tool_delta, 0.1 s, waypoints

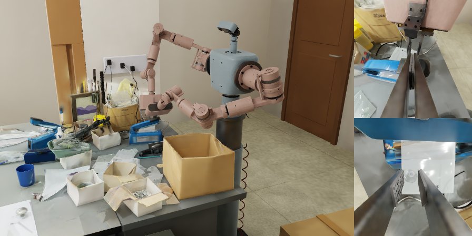R -163 792 2077, 2 94 -34, -100 0 -6, 24. L -143 721 2013, -26 58 77, 94 -1 33, 0. Camera 899, 0 34 94, 100 0 0

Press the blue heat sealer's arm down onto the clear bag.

R502502500500500500476 L488505508499499500500
